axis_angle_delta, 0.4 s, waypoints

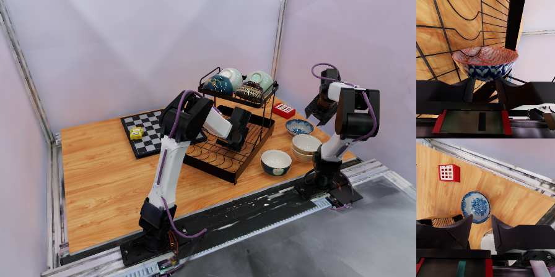R 236 -443 120, 51 -42 -75, -85 -40 -35, 48. L 301 -132 67, 74 -36 -57, 33 -54 77, 49. Camera -548 381 775, 74 -33 -58, -40 -92 0

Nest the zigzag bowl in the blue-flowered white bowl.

right position: -3.6 3.5 2.4; rotation: 0.90 0.24 0.36 10.0; gripper: 4.8
left position: -0.5 -0.3 2.6; rotation: -0.57 0.82 0.01 14.5; gripper: 3.6
